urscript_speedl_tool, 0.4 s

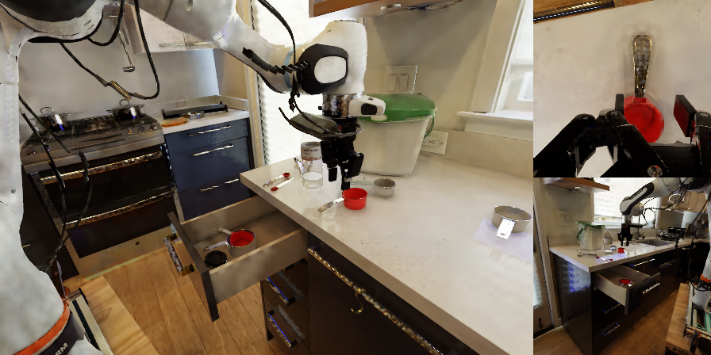R 157 293 589, -1 100 0, -35 -1 94, 50. Camera 372, -3 41 91, 100 8 0

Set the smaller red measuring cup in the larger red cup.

speedl(in_tool([-0.002, 0.000, 0.000, 0.00, 0.00, 0.00]), a=5)
rq_move(110)
